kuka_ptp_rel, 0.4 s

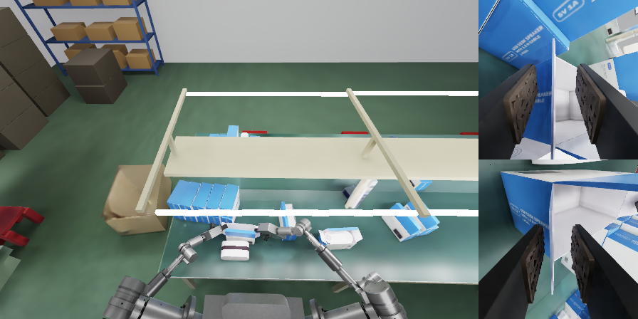R joints 120 -86 -110 -89 54 61 -134, 446 -53 128, 28 64 -72, 4 74 67, 21. L joints 88 100 -65 -100 -25 31 -46, 469 156 124, 60 -63 -49, -5 -64 77, 30. Camera -63 32 1364, 66 2 -75, 2 -100 -1

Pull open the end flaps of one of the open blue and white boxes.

R: PTP_REL {A1 10.16, A2 -0.85, A3 -0.70, A4 6.92, A5 0.82, A6 12.62, A7 2.46}
R: GRIP(20.3)
L: PTP_REL {A1 -4.05, A2 -3.89, A3 0.51, A4 -1.44, A5 -5.65, A6 7.50, A7 -0.85}
L: GRIP(29.6)
